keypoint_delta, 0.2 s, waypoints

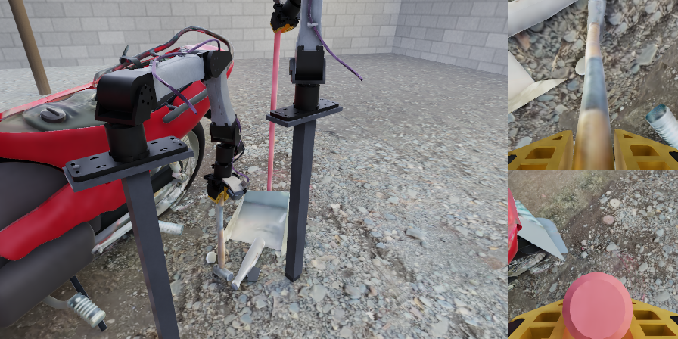R 89 73 1224, -37 69 62, 86 1 51, 23. L -117 571 861, -13 98 -12, -68 -18 -71, 22. Camera 853, 0 47 88, 100 0 0

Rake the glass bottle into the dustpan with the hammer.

R499502500521501510482500487 L500479500514504513484496482
